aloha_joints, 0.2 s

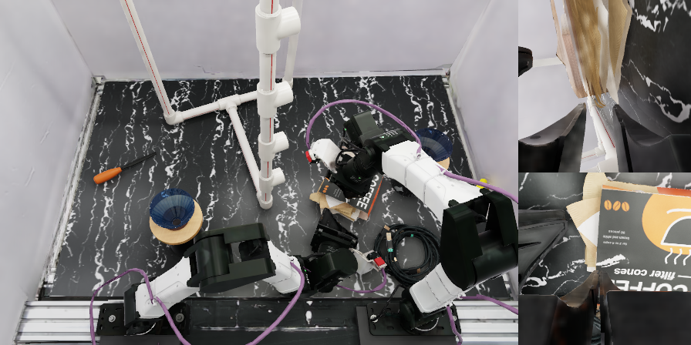R joints 21 91 65 -50 -16 -45, 282 -172 99, 13 34 -93, 93 -37 -1, 0. L joints -79 134 65 41 -53 70, 243 -130 38, 89 -36 -27, -24 13 -96, 26. Camera -171 20 976, 50 2 -86, 1 -100 -2
[-1.378, 2.338, 1.140, 0.713, -0.924, 1.225, 0.28, 0.365, 1.591, 1.129, -0.865, -0.283, -0.778, 0.00]

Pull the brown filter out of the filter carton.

[-1.359, 2.346, 1.130, 0.811, -0.947, 1.279, 0.30, 0.365, 1.591, 1.129, -0.865, -0.283, -0.778, 0.00]
